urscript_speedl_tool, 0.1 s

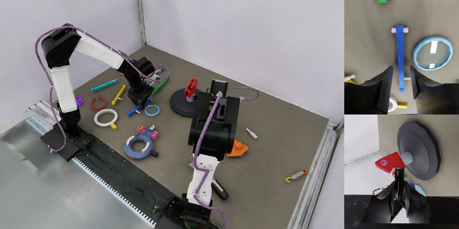R 117 656 709, 2 55 83, -11 83 -55, 18. L -156 754 772, 19 95 23, 76 0 -64, 36. Camera 776, 0 73 68, 100 1 0

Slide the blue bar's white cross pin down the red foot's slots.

speedl(in_tool([0.000, 0.000, 0.000, 0.00, 0.00, 0.00]), a=5) # right
rq_move(255) # right
speedl(in_tool([0.000, 0.000, 0.000, 0.00, 0.00, 0.00]), a=5) # left
rq_move(153) # left
